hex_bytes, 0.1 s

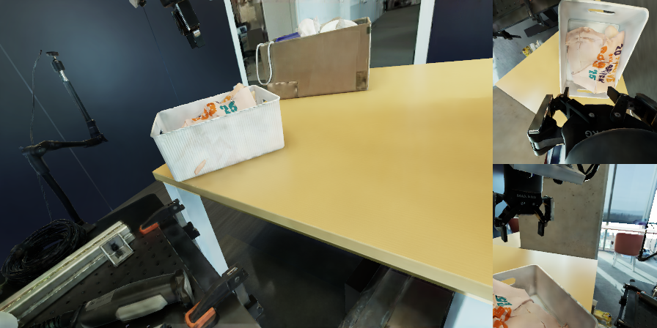R -139 20 736, 18 98 5, -36 2 93, 89. Camera 356, -11 49 87, 98 22 0

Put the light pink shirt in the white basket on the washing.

done
